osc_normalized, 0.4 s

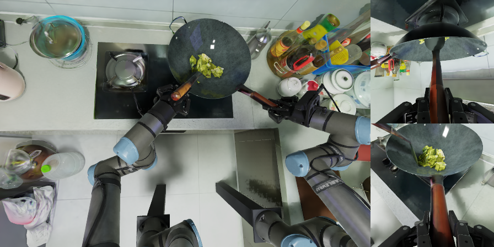R 596 -211 219, 48 46 -74, 69 -73 -1, 37. L 635 161 292, 76 -59 -28, 63 77 7, 28. Camera 421 221 848, 14 -10 -98, -2 -99 10

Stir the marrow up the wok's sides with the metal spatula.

[0.000, 0.000, 0.000, 0.000, 0.000, 0.000, 1.00, -0.036, -0.059, -0.253, -0.125, -0.236, 0.067, 1.00]
